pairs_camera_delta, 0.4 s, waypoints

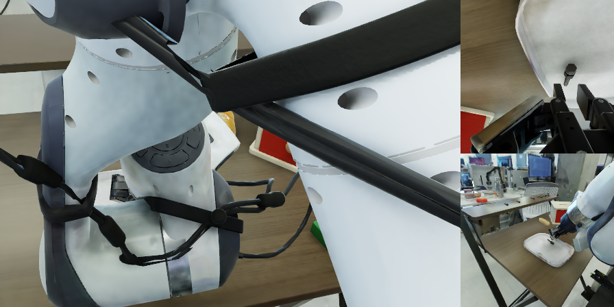R -89 65 922, -10 24 97, -99 -8 -8, 22. Camera 690, 15 -76 -63

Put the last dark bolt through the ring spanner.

position x=-5 y=+2 z=+11 rotation rx=+1.4 ry=-0.7 rz=+1.3 grip=-1
